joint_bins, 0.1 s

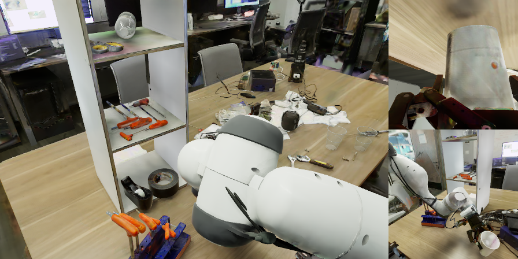R joints 43 70 -54 -114 9 138 110, 474 -264 88, -37 -68 -64, 89 -46 -2, 78. Camera 61 432 836, 65 -54 -53, -63 -77 0

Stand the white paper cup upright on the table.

128 131 129 130 129 127 130 252
